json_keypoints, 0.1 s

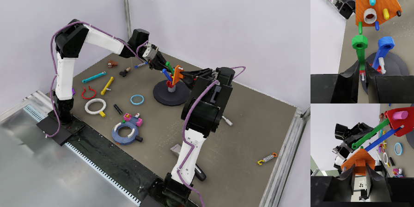R 397 -77 212, 27 96 -8, -10 -5 -99, 21. L 437 23 176, 12 -97 -19, -84 0 -54, 11. Camera -230 -399 776, 54 42 -73, 60 -80 -1
{"right": {"points": [364.3, -192.0, 221.1, 398.8, -75.7, 232.5, 394.9, -77.9, 191.6]}, "left": {"points": [421.9, 140.0, 199.1, 423.6, 23.1, 168.0, 449.7, 23.2, 184.7]}}

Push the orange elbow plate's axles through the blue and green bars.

{"right": {"points": [362.4, -181.3, 228.1, 389.2, -64.2, 236.7, 389.0, -64.5, 216.2]}, "left": {"points": [421.9, 140.0, 199.1, 428.2, 23.1, 171.0, 445.1, 23.1, 181.8]}}
